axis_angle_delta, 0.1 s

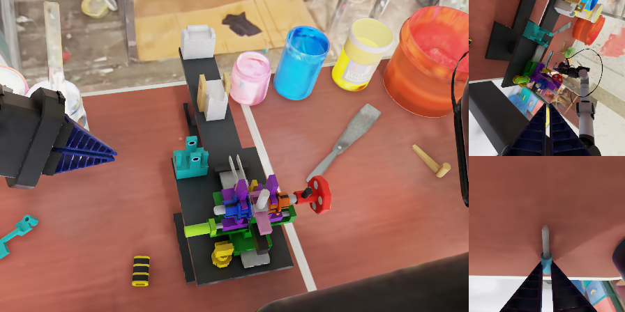R 222 -545 13, -27 -3 -96, 9 -100 0, 13. L 373 197 342, 2 -82 -57, 44 -50 74, 7. Camera 38 198 856, 49 -26 -83, -28 -95 14

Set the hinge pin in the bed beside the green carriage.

right position: 0.2 0.2 1.0; rotation: 0.88 -0.33 0.35 0.2; gripper: 0.0
left position: 0.0 0.0 0.0; gripper: 0.6
